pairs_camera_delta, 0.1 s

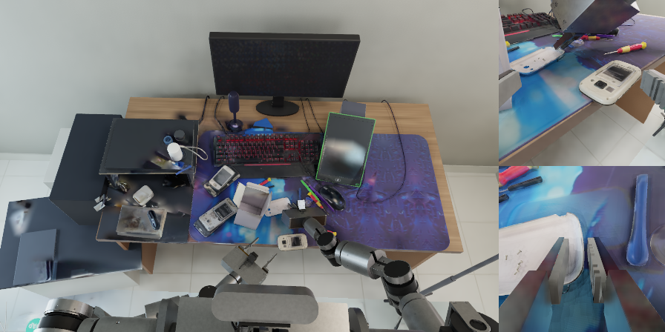R 168 156 1492, -29 -30 91, 96 -4 29, 13. L 56 295 1351, 66 -51 56, 74 59 -33, 78. Camera 1402, -1 -49 -87

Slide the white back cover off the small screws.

R: position x=+0 y=+0 z=+0 grip=-2 | L: position x=+0 y=+0 z=+0 grip=-1
